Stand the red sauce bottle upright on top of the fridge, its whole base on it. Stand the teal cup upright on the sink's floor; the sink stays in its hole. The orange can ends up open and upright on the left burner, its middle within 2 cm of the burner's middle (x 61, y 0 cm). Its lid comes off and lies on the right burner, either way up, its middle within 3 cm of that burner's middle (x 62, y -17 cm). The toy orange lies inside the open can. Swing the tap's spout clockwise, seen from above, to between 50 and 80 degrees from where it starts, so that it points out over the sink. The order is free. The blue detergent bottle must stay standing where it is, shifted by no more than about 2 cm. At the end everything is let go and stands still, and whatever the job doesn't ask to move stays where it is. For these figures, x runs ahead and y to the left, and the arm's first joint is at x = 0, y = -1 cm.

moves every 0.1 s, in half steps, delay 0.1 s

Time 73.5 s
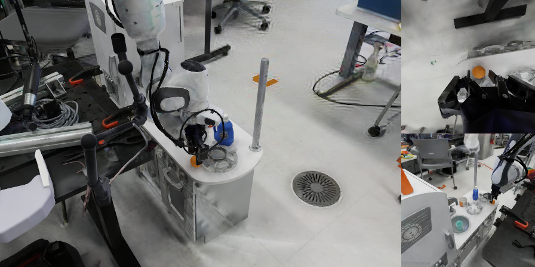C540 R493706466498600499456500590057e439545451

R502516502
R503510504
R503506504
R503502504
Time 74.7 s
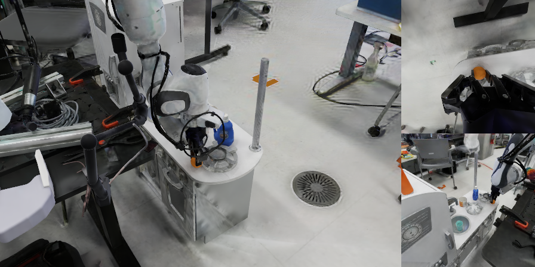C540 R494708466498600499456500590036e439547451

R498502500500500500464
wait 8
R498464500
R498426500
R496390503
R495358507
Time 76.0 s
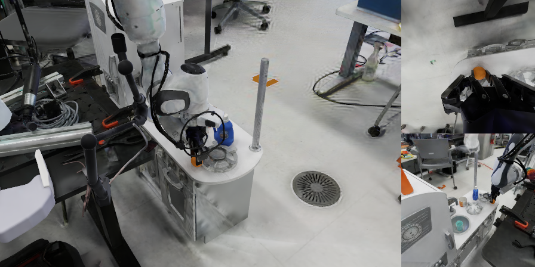C540 R495705466499600499456500590036e439544451

R492368526500514502490
R485390541499528504490
R480426560497540507490
R480454574497546507490
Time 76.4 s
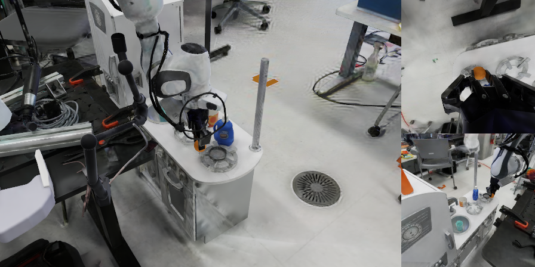C540 R496691472501600501467499594036e436534454

R484470578495548507490
R492478576495550505490
R505480576495552505490
R511482577496552503490
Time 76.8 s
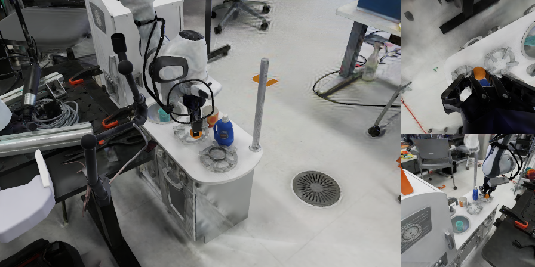C540 R493689486499600502492498600036e432533463

R515486577496552503490
R517492576496552503490
R523494577496552503490
R527496579496552503490
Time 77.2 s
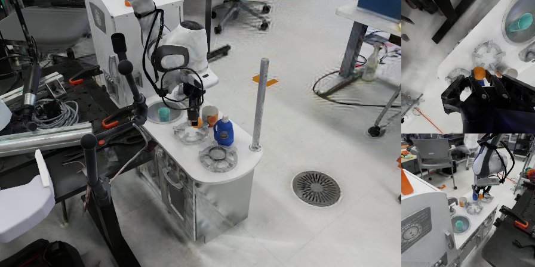C540 R494688499499600502519498598036e428535471

R535496579496552503490
R541496578496552503490
R548496579496552503490
R552496579496550503490
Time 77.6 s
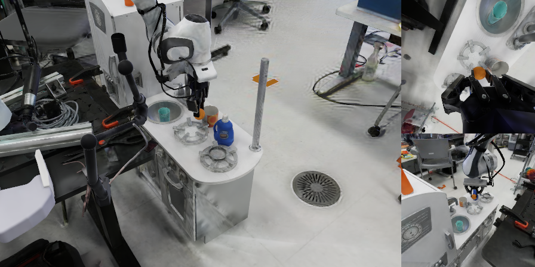C540 R498688511499600502545498589036e425540478

R549496573496540503490
R546498569496532503490
R540498560496518503490
R537498553498510502490
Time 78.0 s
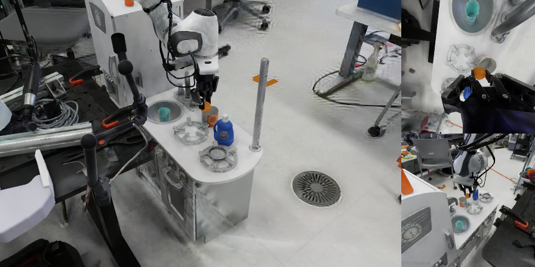C540 R504688521499600502561499579036e423548481

R531510541
R523520531
R517528519
R512532510
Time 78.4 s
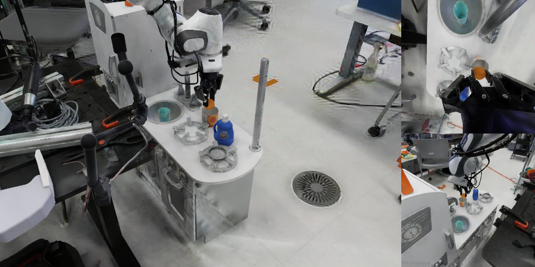C540 R506691526499600502563499578036e423556481

R511528504
R511514502
R509506503
R509502503
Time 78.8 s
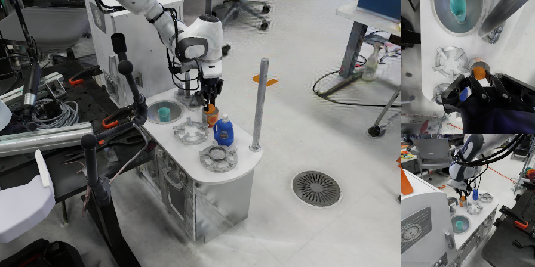C540 R507696526500600502563498578036e423562480

R507502503
R504506501
R504508499
R504502499
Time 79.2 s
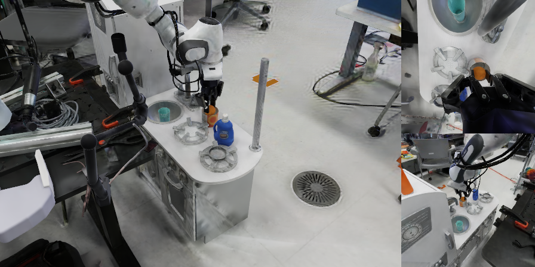C540 R507699527500600503563498578036e423565480

R504496499
R506490499
R504488499
R504488499496498503540
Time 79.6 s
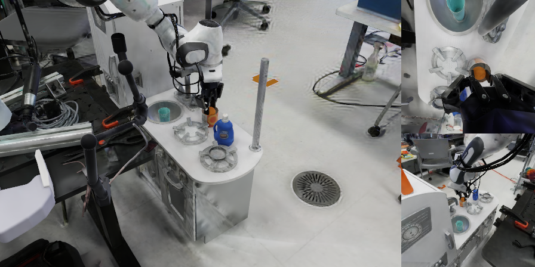C540 R507700527500600503563498578036e423567479

R502488498496498503540
R504488499496498503540
R502492498496500503540
R500498498498500500532
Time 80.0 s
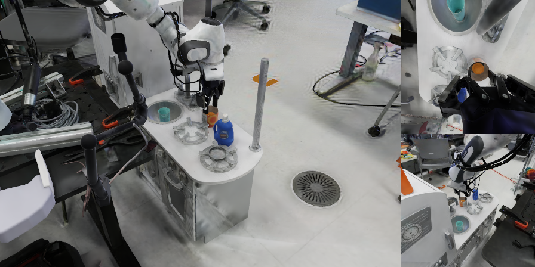C540 R508698527498600502563500578064e423567479

R500500498498500500523
R498502498498500500513
hold
hold
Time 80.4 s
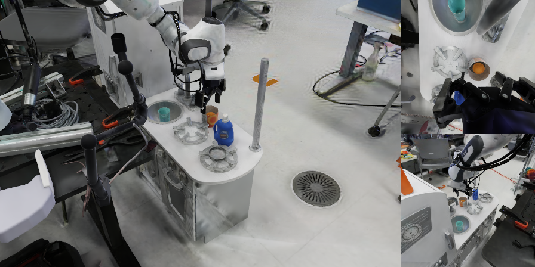C540 R508698527498600501563500578087e423567479

hold
hold
hold
hold
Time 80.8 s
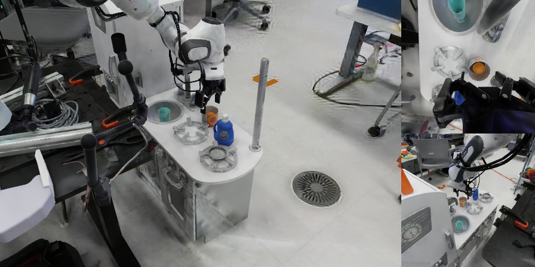C540 R508698527498600501563501578087e423568479

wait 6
R498508500
R496516503
R496520503
R496520503
R500520502
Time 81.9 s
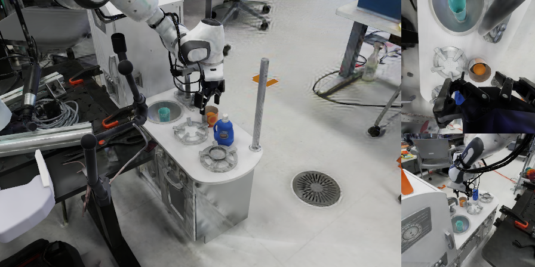C540 R507700527498600500563501578087e423569479

R502520502
R504520501
R504516501
R504510501
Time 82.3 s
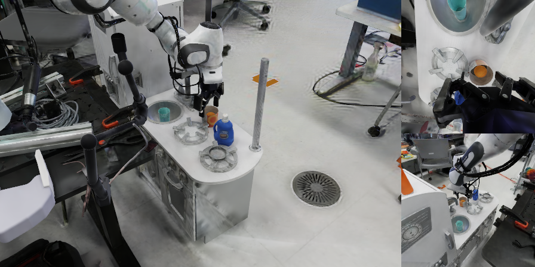C540 R506703527498600500563501578087e422572478

R506504501
R506500501
R506498499
R506498499502500500460
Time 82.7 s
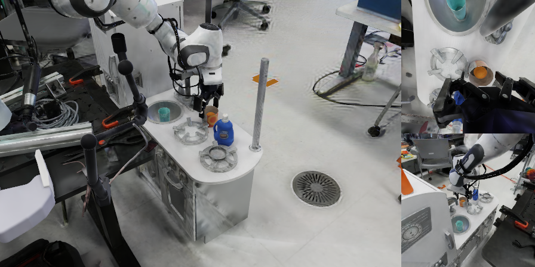C540 R506704527498600500563501578087e422574478

R504500497502500500460
R502502498502500500460
R500502500502500500460
R496504501502500502460
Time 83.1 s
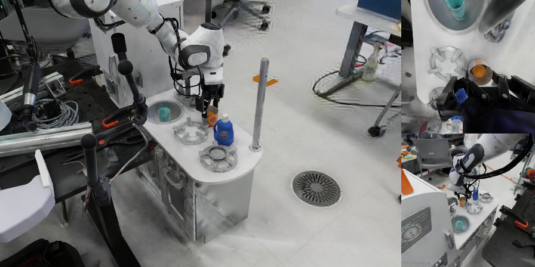C540 R507703527499600500563501578066e422574478

R496502501502500500460
R496502501502500500460
R496502501
R496502501
R496502501
R496502501
R496502501
R496502501
R496502501
R496502501
R496502501
R496502501
R496502501
R496502501
R496502501
R496502501
R496502501
R496502501
R496502501
R496484501
R496466501
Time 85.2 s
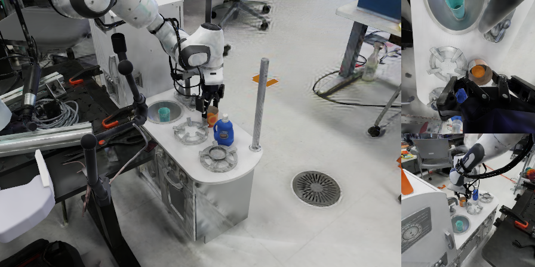C540 R507703527499600501563500577066e423573478

R496444501
R496424501
R482418487
R465422473
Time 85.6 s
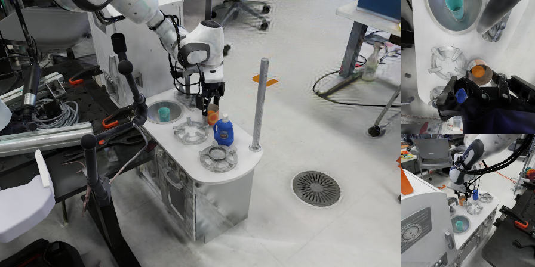C540 R508698527500600502563499577066e423566479

R444440455
R429456439
R420464430
R421466428
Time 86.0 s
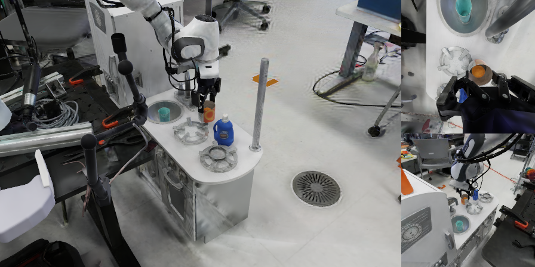C540 R501695521499600501563499578066e423554482

R440464443
R449464450
R458466456
R465468459
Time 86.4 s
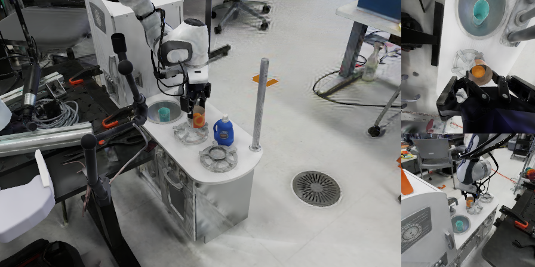C540 R493695514498600500562501578066e422546482

R477470469
R489478480
R500486486
R507492491
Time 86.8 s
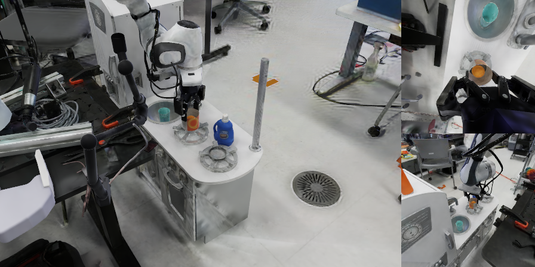C540 R488695511498600500562501578066e422543482

R511496492
R513498496
R517502495
R519508495
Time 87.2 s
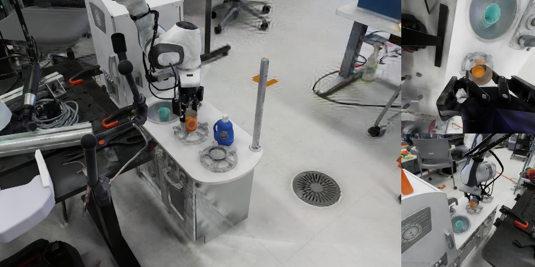C540 R487696511497600500562502578066e422543482

R521510494
R522506496
R524502500
R527498502
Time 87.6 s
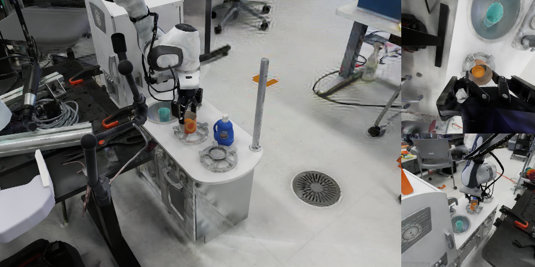C540 R486697510497600500562502578066e422544482

R527498502
R527498502
R527498502
R524498500502500498521
R518500497500500498521
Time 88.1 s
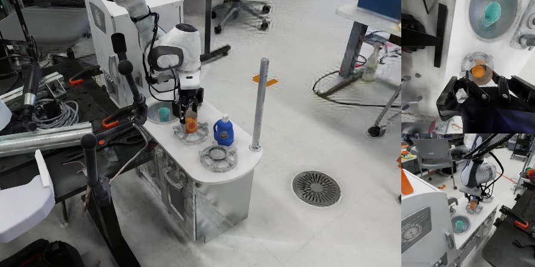C540 R488697511498600501563500578066e422544482

R511500494500500498521
R503500495498500500514
hold
hold
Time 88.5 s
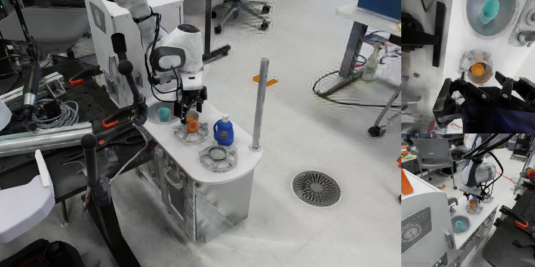C540 R490697510499600501563500578087e422545482

R496498499
R496498499
R496498499
R496498499
R496498501
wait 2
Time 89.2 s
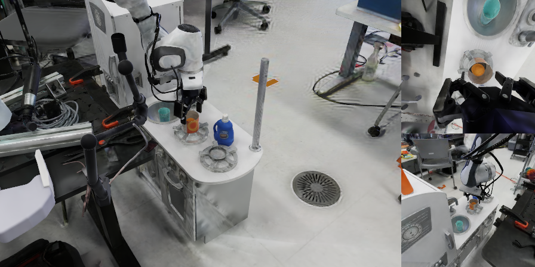C540 R490697510499600501562500578087e422545482

hold
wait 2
R500456500500504500500
R500412500502508500500
R502386522500514500487
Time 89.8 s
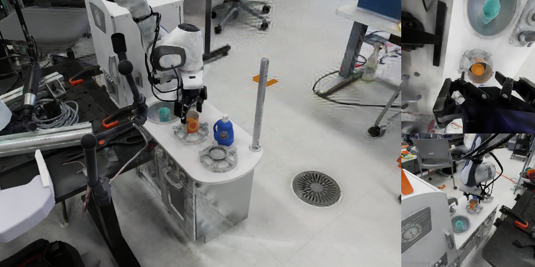C540 R491695510499600501562500578087e421543483

R499374541500516502487
R496402563501516504466
R495438578500516502476
R498472571500514502477
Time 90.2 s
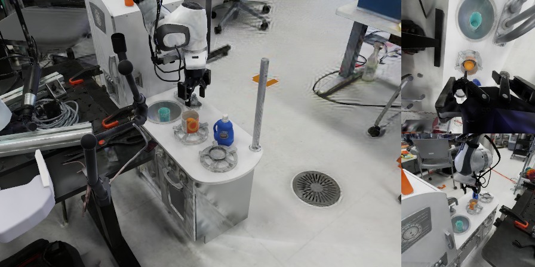C540 R493679519499600502567500574063e418536485

R507494576498514500463
R515504581498514500473
R522510573498512498476
R519514580497510496463
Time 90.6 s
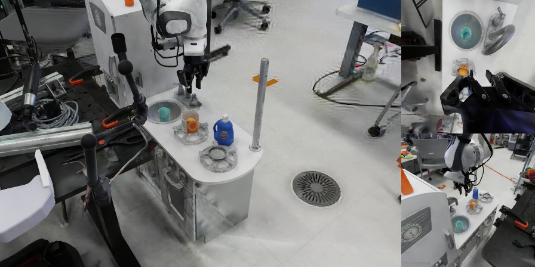C540 R493676532497600502572501570032e415537488

R514516585497510496473
R511516565497508496483
R494516548497506496487
R477516530497504496495
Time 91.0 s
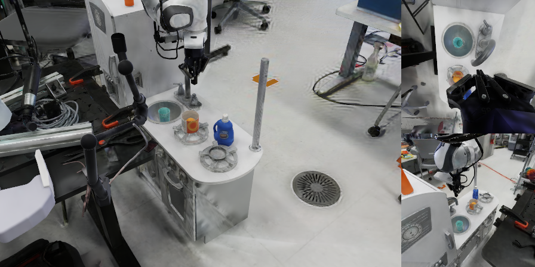C540 R492677543498600502574500567004e413543491

R460514515
R450508504
R445506497
R442500493
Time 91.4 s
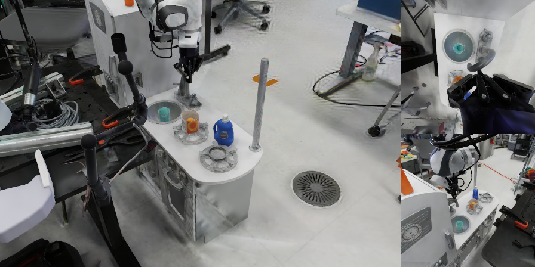C540 R486679546497600501574502567000e410543493

R456494491
R459488497
R461486498
R467486499504504497500
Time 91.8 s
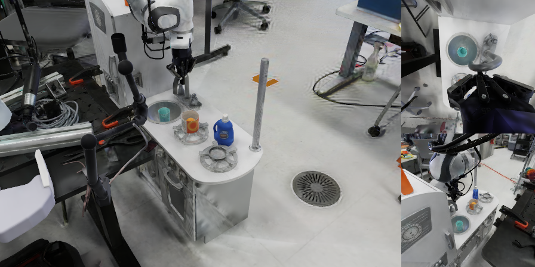C540 R480680547498600500574502568000e408541495

R468488501504504497500
R470490503504504497500
R472490503504506497500
R474490504504506497500
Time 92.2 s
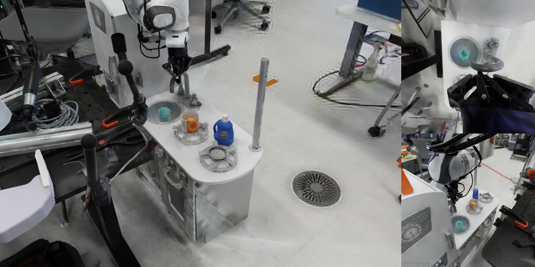C540 R477680548498600500574502567000e406540496

R475490506
R475490506
R478490504
R484492501
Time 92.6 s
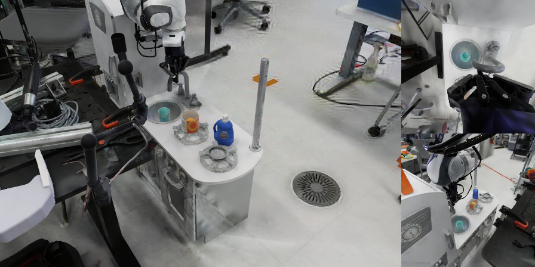C540 R474680549498600500574502567000e404539496

R489492498
R493492497
R493490497
R493490497
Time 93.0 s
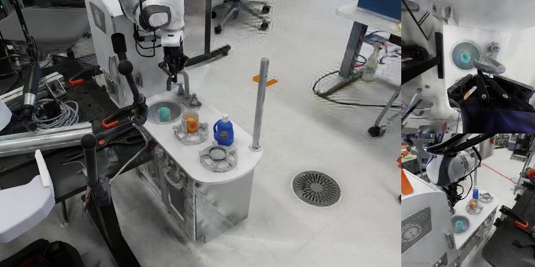C540 R474680549499600500574501567000e404538497

R491492497
R492494499
R494496501
hold
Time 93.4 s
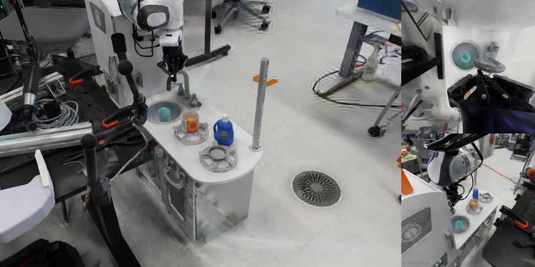C540 R473678549499600501575500566000e404537496

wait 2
R502504502
R502504502
R502504502
R502504502
R504504499
R504504499
R504502501
R521488494
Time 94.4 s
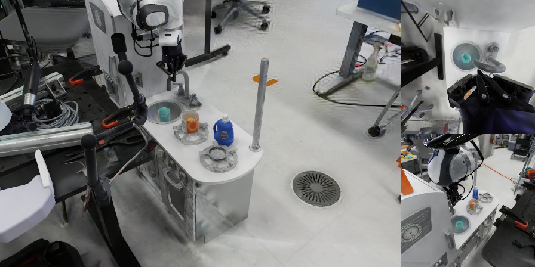C540 R473678549499600501576500565000e404536496

R540474487
R550444486500498500540
R550416482498496502540
R539390481496494503540
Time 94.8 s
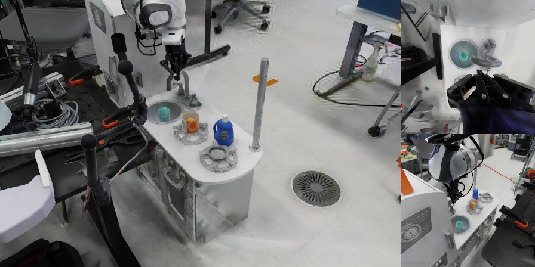C540 R479674548500600503577498564013e405534494

R527376481495494505540
R511404482495494505540
R497440480494494503540
R488474478492492503540
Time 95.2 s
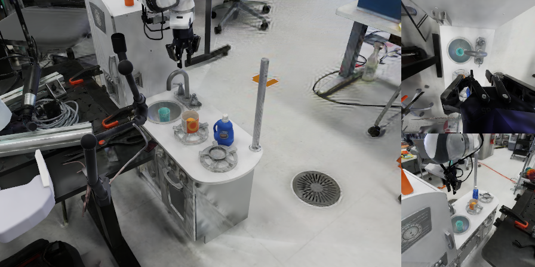C540 R484659548500600505577497563051e406527492

R486494476492492503536
R486498478492492503526
R489496484492492501517
R492492489494494501508
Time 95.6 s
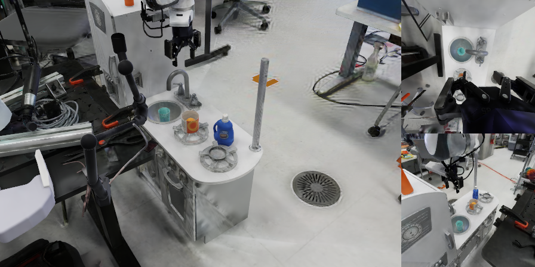C540 R483660546499600503576499565087e405525492

R495490493
R497490494
R499494496
hold
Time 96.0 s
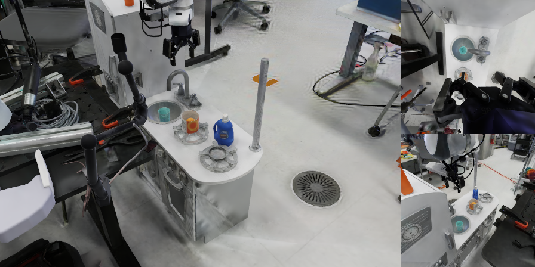C540 R482658546499600501575500566087e405524492

hold
hold
hold
hold
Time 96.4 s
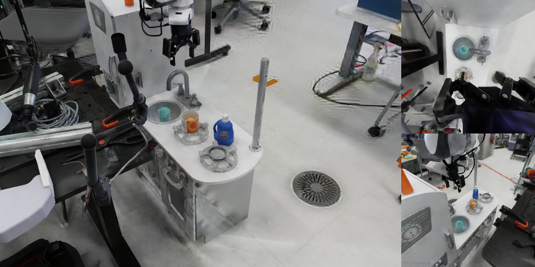C540 R482658545499600501575500566087e404524492

hold
hold
hold
hold
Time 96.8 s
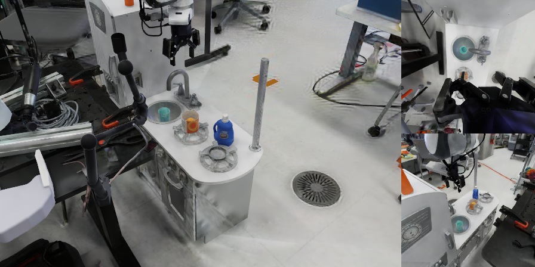C540 R482658545499600501575500566087e404524492

hold
hold
hold
hold
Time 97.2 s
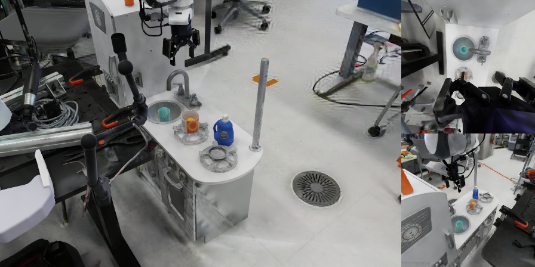C540 R482658545499600501575500566087e404524492

hold
hold
hold
hold
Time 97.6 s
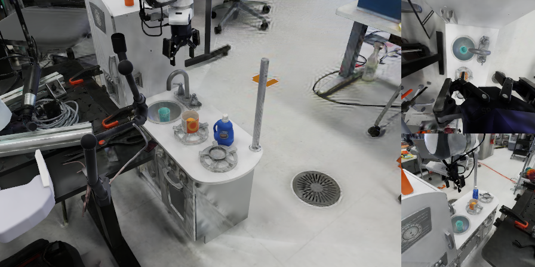C540 R482658545499600501575500566087e404524492

done
